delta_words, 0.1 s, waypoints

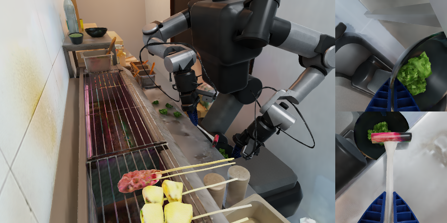R 119 493 801, 26 96 -11, -42 1 -91, 9. L 299 641 745, -42 89 17, -83 -45 33, 3. Camera 583, 0 48 88, 100 1 0

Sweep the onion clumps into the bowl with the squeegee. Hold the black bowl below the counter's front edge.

R left 28 up 31 away 60 tipnear 1 cw 8 tipright 1 close 9 L right 0 tipaway 0 close 3
